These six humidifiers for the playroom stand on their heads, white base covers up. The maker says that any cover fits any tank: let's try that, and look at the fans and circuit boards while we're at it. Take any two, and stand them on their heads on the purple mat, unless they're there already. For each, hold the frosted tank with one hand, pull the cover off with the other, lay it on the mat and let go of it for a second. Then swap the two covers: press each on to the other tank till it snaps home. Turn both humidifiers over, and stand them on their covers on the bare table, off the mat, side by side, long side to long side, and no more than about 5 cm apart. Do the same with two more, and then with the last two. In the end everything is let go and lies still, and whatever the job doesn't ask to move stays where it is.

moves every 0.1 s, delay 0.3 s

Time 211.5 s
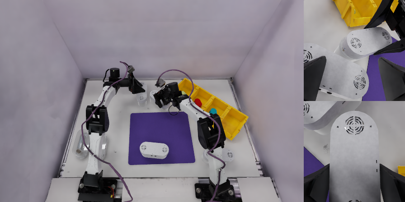C556 R510725404444561556571501570070 L485710417596518519525453415086

R497488507505500502490
R498489506504500502490
R498491504503500501490
R499494502
R500496501
R500498501
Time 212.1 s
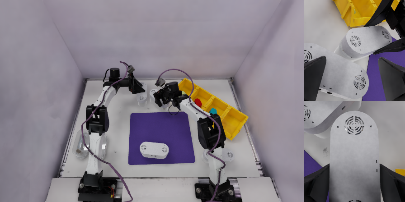C556 R510723406443558558571499570070 L485710417596518519525453415086

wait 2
R500500501
R500501501500499500490
R500502500
R500504500
R500506500
R500507500498499500490
R500508499
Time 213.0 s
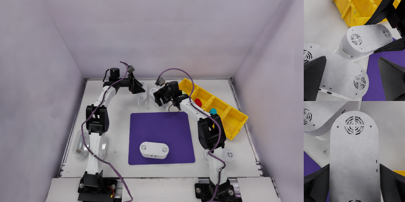C556 R509722406443557559571498570070 L485710417596518519525453415086

R500509499
R500512498497500499490
R500513498497500499490
R500515498497500499490
R500516498496500499490
R500517498496500499490
R500518498496500499490
R500518498496500499490
R500518498496500499490
R500518498496500499490
R500518498496500499490
R500518498496500499490
R500517498496499499490
R500516498496499499490
R500513498497499499490
R501510497
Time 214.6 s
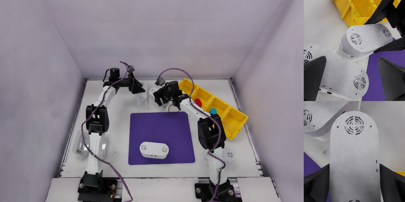C556 R509722406443557559571498570070 L485710417596518519525453415086

R501509497
R501509497
R501509497
R501509497
R501509497
R501508497
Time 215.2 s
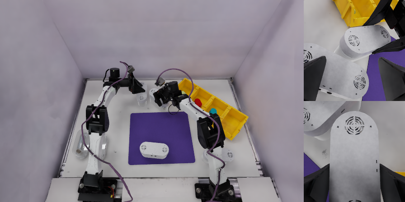C556 R509724407443558558571499571070 L485710417596518519525453415086

R501508498
R501508497
R501501498499500500490
R501495498500501500490
R501490498501501500490
R501485498502500501490
R501484499
R501482498503501501490
R501482498
R501482498
R501483498
R502483497
R502484496
R502485496
R502486497
R501483499503500501490
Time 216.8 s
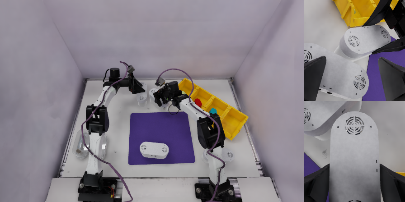C556 R509724406442557558570499571070 L485710417596518519525453415086

R501484499503500501490
R501486499503500501490
R500485499503500501490
R501485499
R501485499
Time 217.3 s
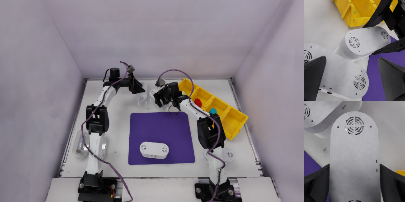C556 R509725406442558558570499571070 L485710417596518519525453415086

R501485499
R501485499
R501486499
R500487500
R500488501
R499489502
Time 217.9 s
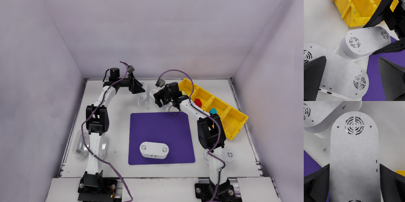C556 R510725405442558558570499571070 L485710417596518519525453415086

R499492502
R499495502
R499498502
R499499502
R499499502
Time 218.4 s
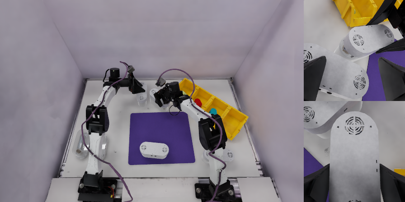C556 R510722405442557559570499571070 L485710417596518519525453415086

R499499502
R499499502
R499499502
R499499502
R499499502
R499499502
R499499502
R500499502
R499499502
R499499502
R499499502
R500500502
R500501502
R500503501
R500505501
R500506500
R500508499
R501511499
R501512498
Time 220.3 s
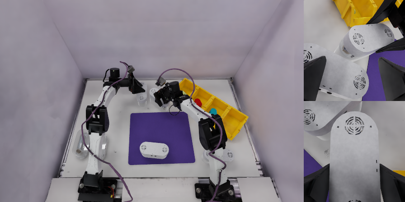C556 R509721406442555559570498571070 L485710417596518519525453415086

R501514498498501500490
R501516497
R502518496
R502520495497500499490
R502523494496500499490
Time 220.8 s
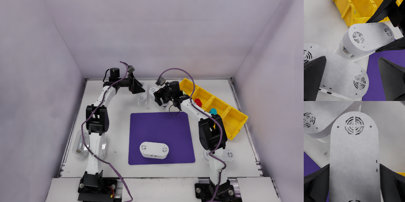C556 R509720407441553561570497571070 L485710417596518519525453415086

R503526493496500499490
R503528493495500499490
R503529492494500498490
R503528493494500498490
R503529493494500498490
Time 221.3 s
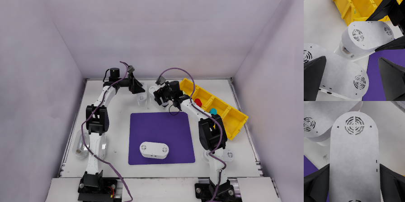C556 R509719407441551562570496571070 L485710417596518519525453415086

R503529493494501498490
R503529493494501498490
R503529493494501498490
R503530492494500498490
R503530492494500498490
R503528492494500498490
R502522495495500499490
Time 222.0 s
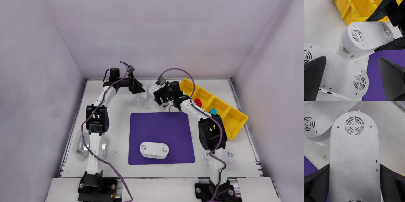C556 R509719407440551562570496571070 L485710417596518519525453415086

R502515496497500499490
R502514496497500499490
R501514496497500499490
R502513496496500499490
R502513496496500499490
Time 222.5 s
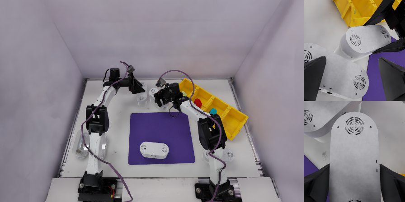C556 R509723406441552561570497571070 L485710417596518519525453415086

R502513496496500499490
R501505497497500499490
R501498499499500500490
R501492499
R501486499501500501490
R500483499
R501481499
R501481499
R500481499
R501481498502500502490
R501482496
R502482495502500503490
R502483494502500503490
R503483493501500503490
R503484492500500504490
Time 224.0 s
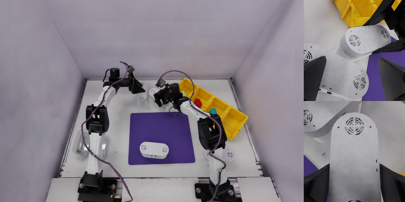C556 R509723406440551562570496571070 L485710417596518519525453415086

R503486492499500503490
R503488492
R503490493
R502492493
R502493492
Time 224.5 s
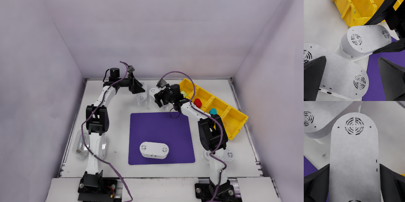C556 R509722406440548563571496570070 L485710417596518519525453415086

R502495492
R502496493
R502498493
R502499493
R502500493
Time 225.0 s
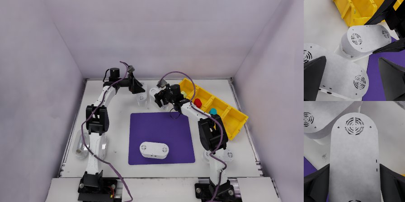C556 R509722406439547564571496570070 L485710417596518519525453415086

R502501493
R502503493
R502503493
R502503494497500500490
R502503494497500500490
